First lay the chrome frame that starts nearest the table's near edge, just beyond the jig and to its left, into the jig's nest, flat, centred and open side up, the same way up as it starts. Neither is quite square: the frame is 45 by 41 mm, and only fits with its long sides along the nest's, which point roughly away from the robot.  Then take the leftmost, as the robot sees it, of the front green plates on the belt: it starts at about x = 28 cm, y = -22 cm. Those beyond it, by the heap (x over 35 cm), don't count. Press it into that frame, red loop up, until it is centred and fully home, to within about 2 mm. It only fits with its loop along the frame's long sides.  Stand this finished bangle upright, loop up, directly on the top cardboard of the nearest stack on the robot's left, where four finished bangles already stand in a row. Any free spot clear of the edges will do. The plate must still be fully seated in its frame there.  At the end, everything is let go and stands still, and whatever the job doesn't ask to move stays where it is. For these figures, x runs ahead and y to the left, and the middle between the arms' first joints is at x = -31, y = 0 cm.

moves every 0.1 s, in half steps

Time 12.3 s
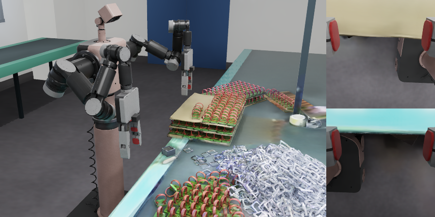C520 R466676599503600501466502406105e433623587 L539672799501600499467500406104e523619826

L498500477499504498500
R496500495 L496500455497510497500
R496500495 L494500427495516493500e506484487
L494502408495520491500e506480481
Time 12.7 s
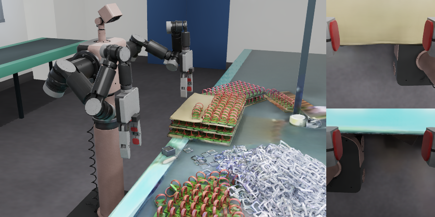C520 R466676599503600501466502406104e433623587 L538673789504600497461498408106e524619823

L493502396497524491500
L492502381494526489500
L492502375492528490500
L492504375494528489500
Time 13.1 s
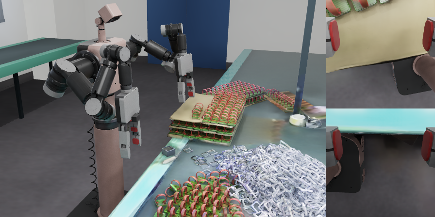C520 R466676599503600501466502406104e433623587 L537673762511599490443498418106e523617809

L491504378494526489500
L491502378494526489500
L493504377493528488500
L492506375493528488500e473508429
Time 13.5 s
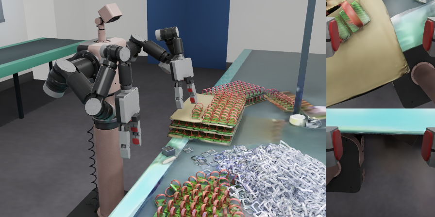C520 R466676599503600501466502406104e433623587 L535674735517597481427499432106e520617796

L492524381492524490500e469524435
L493540383490520491500
L498562398493516492500
L501578410493514492500
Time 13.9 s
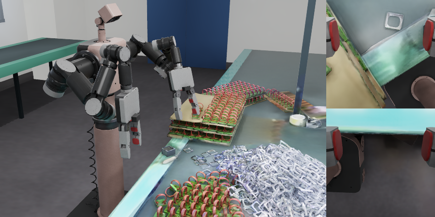C520 R466676599503600501466502406104e433623587 L535683711520594471418500443106e515623787

L502588420493510492500e462570478
L502594425493508494500e455574476
L496588437494506496500
L498580456496506495500
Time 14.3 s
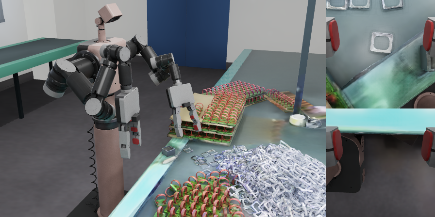C520 R466676599503600501466502406104e433623587 L535701695523591465415501447106e508636784

L501562478
L500548496e468542495
L501528504e466536489
L494516500
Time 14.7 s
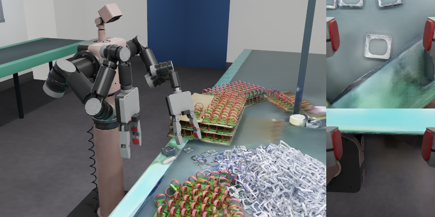C520 R466676599503600501466502406104e433623587 L535709694523591464415501448106e503643783

L500508500
L501508502
L501506502e485512495
Le487510494
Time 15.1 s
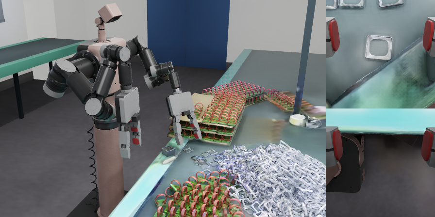C520 R466676599503600501466502406104e433623587 L536710693523590464414501448106e501644783

hold
hold
hold
L503512501500500500460
L504524500500500500460
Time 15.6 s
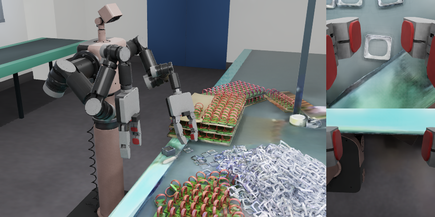C520 R466676599503600501466502406104e433623587 L536712693523591464415501448061e500645783

L505530502501500502460
L505530502500500500460
L504528500500498500496e480520499
L503528501500498500488e477518496
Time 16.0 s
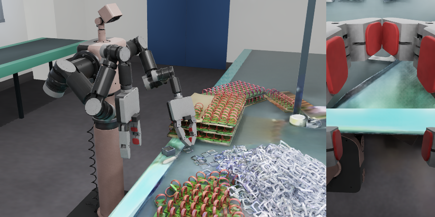C520 R466676599503600501466502406104e433623587 L537718694523591464415501447011e498648784

L499526498501500502507
L501524502
L501518502
L500514500e485514499
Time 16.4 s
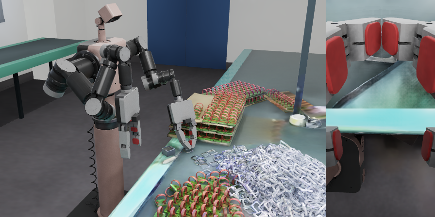C520 R466676599503600501466502406104e433623587 L537722694523591465415501448012e497649784

L498512501e484512497
L497512499
L500510500
L501506502
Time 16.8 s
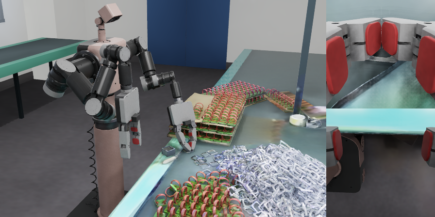C520 R466676599503600501466502406104e433623587 L537724694522591465415500447011e495651783

L501504502500500500513
L500502500500500500512
L500500500500500500506
hold
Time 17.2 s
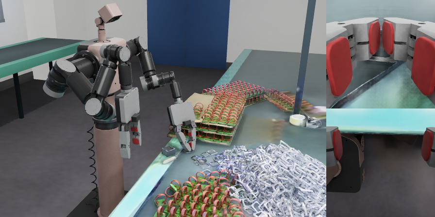C520 R466676599503600501466502406104e433623587 L537724693522591464415500448019e495651784

hold
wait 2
L500500500500500500505
L500500500500500500505
L500500500500500500507
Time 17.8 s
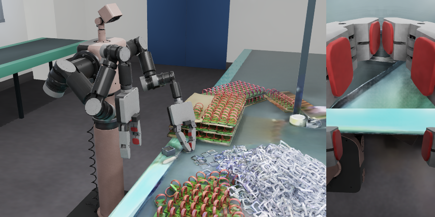C520 R466676599503600501466502406104e433623587 L537724693522591464415500448020e495651784

L500498500500500500507
L500492500500500500512
L500488500500500500511e493502494
L500474500500500500510e497496491
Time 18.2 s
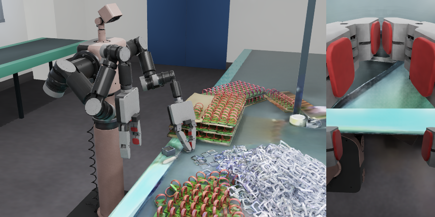C520 R466676599503600501466502406104e433623587 L537722694522591465415501447021e495650783

L499462498500500500510
L501456497499500498510
L499454498499500498510
L499474498500500500510
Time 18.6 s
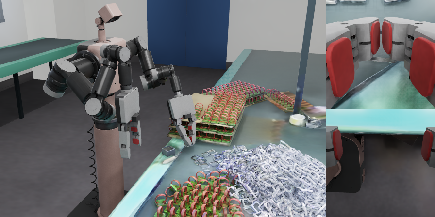C520 R466676599503600501466502406104e433623587 L537714694523591465415502448021e495648781

L499492498498500501510
L500500500498500501510
L500500500500500500510
L500500500500500500510
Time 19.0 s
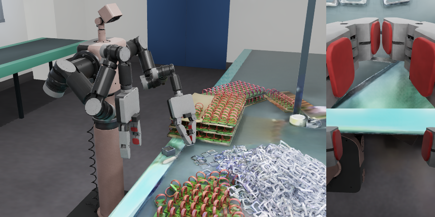C520 R466676599503600501466502406104e433623587 L537714694523591464415501447021e496648781

L500498500500500500510
L496498500500510500510
L492496496497522499510
L488496496497532499510
L486494497497540497510
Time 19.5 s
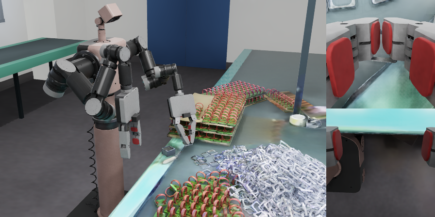C520 R466676599503600501466502406104e433623587 L535713693516590459406501465021e499648784

L483492496495548498510
L481492494495552498510
L483492496495552498510
L483492496495550498510
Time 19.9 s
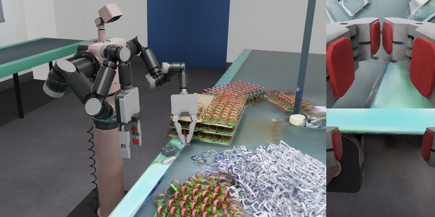C520 R466676599503600501466502406104e433623587 L530711692501588452400503504021e505645790

L483490494494550496510
L483490494494552496510
L483490494495552498510
L482490492495552498510
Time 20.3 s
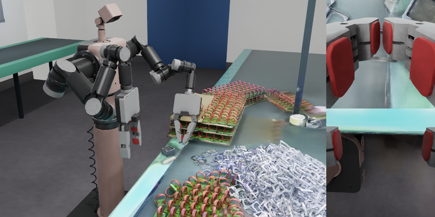C520 R466676599503600501466502406104e433623587 L526710691484586452410507543021e510634788

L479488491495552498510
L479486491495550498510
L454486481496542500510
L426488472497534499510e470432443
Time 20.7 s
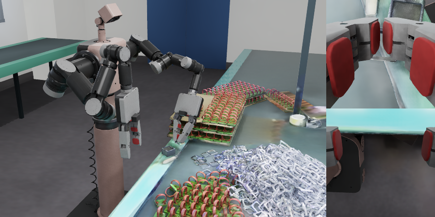C520 R466676599503600501466502406104e433623587 L518709688470585457430510571022e510616777

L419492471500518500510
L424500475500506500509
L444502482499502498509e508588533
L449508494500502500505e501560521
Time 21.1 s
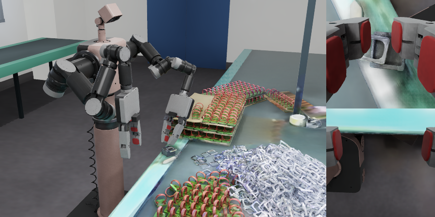C520 R466676599503600501466502406104e433623587 L505708683467585459434510574034e508622777

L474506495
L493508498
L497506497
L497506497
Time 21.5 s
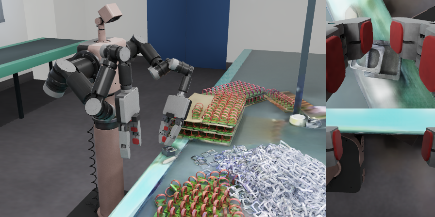C520 R466676599503600501466502406104e433623587 L502709682467585459433510574032e508625777

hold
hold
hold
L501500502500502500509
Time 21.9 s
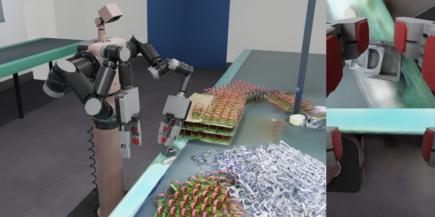C520 R466676599503600501466502406104e433623587 L502709682467585459434510574035e508625777

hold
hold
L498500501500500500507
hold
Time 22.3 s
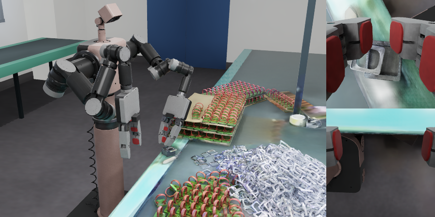C520 R466676599503600501466502406104e433623587 L502709682467585459434511574031e508625777

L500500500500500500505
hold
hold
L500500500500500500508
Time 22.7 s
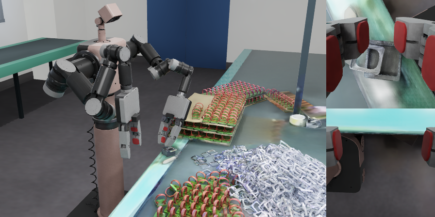C520 R466676599503600501466502406104e433623587 L502709682467585459434510574036e508625777

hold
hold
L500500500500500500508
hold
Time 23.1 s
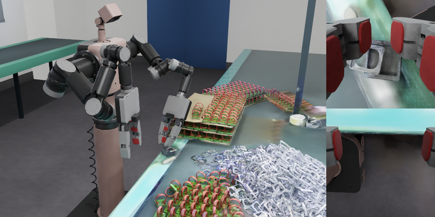C520 R466676599503600501466502406104e433623587 L502709682467585459434510574032e508625777

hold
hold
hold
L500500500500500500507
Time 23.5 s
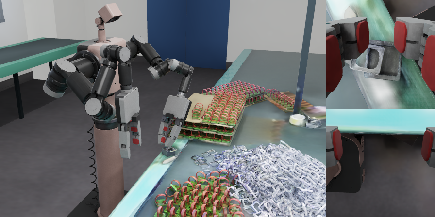C520 R466676599503600501466502406104e433623587 L502709682467585459434510574036e508625777

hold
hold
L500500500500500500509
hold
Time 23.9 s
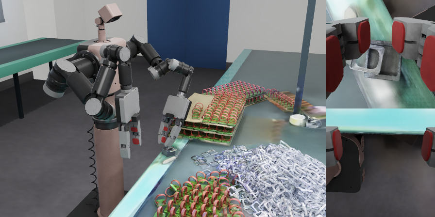C520 R466676599503600501466502406104e433623587 L502709682467585459434510574031e508625777

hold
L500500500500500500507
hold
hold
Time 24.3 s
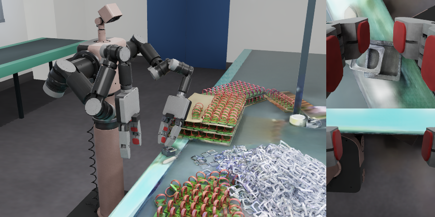C520 R466676599503600501466502406104e433623587 L502709682467585459434510574035e508625777

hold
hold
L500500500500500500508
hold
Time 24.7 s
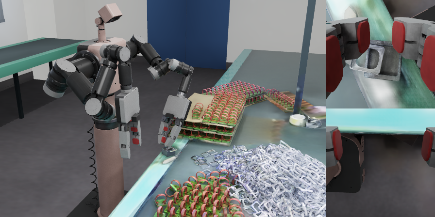C520 R466676599503600501466502406104e433623587 L502709682467585459434510574031e508625777

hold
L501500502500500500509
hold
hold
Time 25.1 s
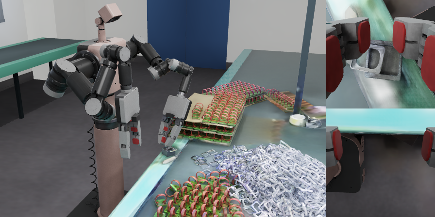C520 R466676599503600501466502406104e433623587 L502709682467585459434511574035e508625777

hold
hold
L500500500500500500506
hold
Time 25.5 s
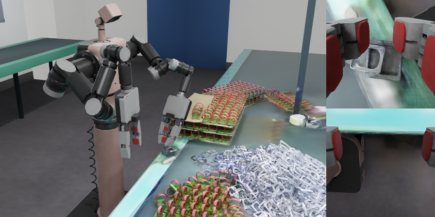C520 R466676599503600501466502406104e433623587 L502709682467585459434511574032e508625777

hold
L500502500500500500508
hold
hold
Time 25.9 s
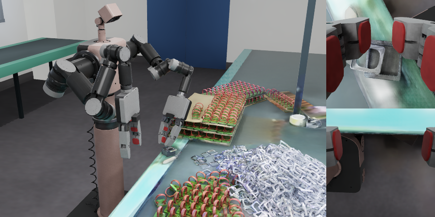C520 R466676599503600501466502406104e433623587 L502709682467585459434511574034e508625777

L500500500500500500505
hold
hold
hold
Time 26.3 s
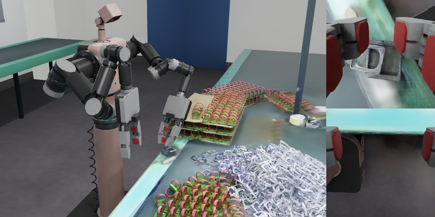C520 R466676599503600501466502406104e433623587 L502709682467585459434511574033e508625777

hold
hold
hold
hold
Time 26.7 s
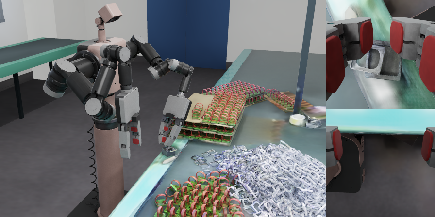C520 R466676599503600501466502406104e433623587 L502709682467585459434511574032e508625777

L500500500500500500505
hold
hold
L500500500500500500510
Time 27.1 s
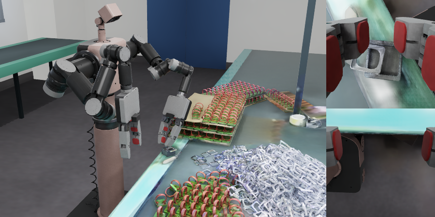C520 R466676599503600501466502406104e433623587 L502709682467585459434511574035e508625777

hold
hold
L499500498500500500506
hold
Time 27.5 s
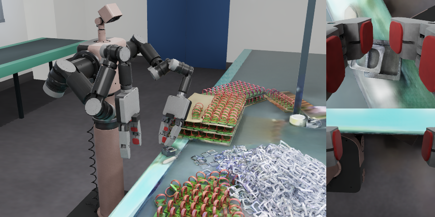C520 R466676599503600501466502406104e433623587 L502709682467585459434510574031e508625777

L500500500500500500506
hold
hold
L500500500500500500510
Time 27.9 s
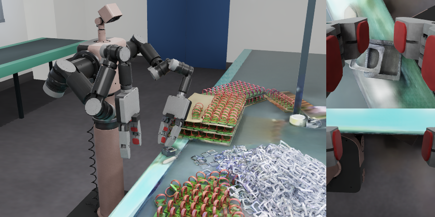C520 R466676599503600501466502406104e433623587 L502710682467585459434510574035e508625777

hold
hold
L500498500500500500507
hold
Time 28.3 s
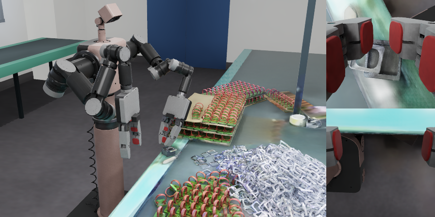C520 R466676599503600501466502406104e433623587 L502710682467585459434510574031e508625777

L500500500500500500506
hold
hold
L500500500500500500509
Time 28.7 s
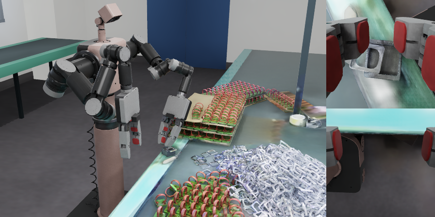C520 R466676599503600501466502406104e433623587 L502709682467585459434510574034e508625777

hold
hold
L500500500500500500505
hold
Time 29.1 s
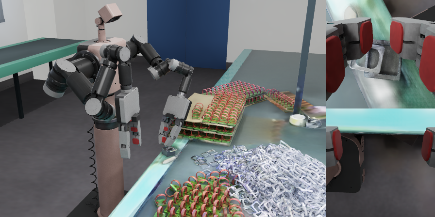C520 R466676599503600501466502406104e433623587 L502709682467585459434510574032e508625777

L500500500500500500505
hold
hold
L500500500500500500508
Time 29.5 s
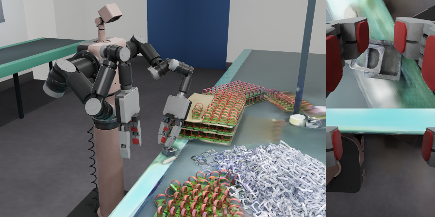C520 R466676599503600501466502406104e433623587 L502709682467585459434510574035e508625777

hold
hold
L500500500500500500507
hold
